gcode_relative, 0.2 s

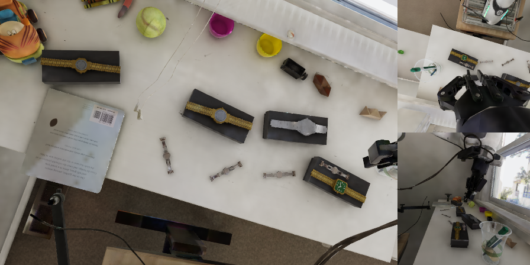R 466 -176 177, -26 -2 -96, -14 99 2, 28. Camera 388 282 709, 11 -19 -98, 19 -96 21

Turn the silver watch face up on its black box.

G91 G1 X14.1 Y3.2 Z1.5 A-0.1 B1.8 C-7.6 S27.8
